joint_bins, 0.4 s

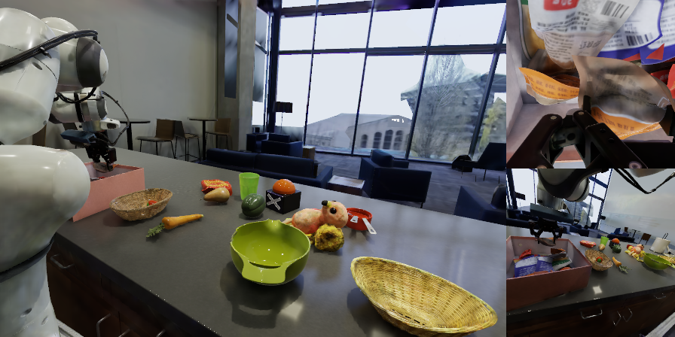R joints 39 37 9 -81 -12 127 47, 540 537 115, 16 6 -99, -8 100 5, 64. Camera -127 -444 382, 89 39 -23, 41 -91 4

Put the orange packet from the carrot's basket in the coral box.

128 133 128 127 128 133 128 183
